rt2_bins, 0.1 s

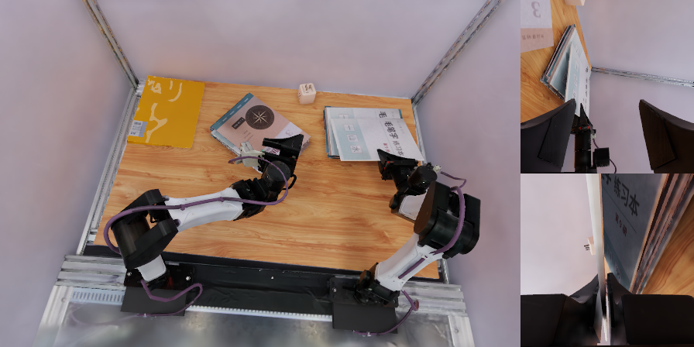R 446 -383 82, 95 7 -29, -29 -2 -96, 5. L 365 -68 220, 95 -20 -23, 22 -6 97, 72. Camera -42 17 921, 41 1 -91, 7 -100 2

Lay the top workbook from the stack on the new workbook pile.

0 127 131 133 128 129 121 255 127 121 131 126 127 126 19
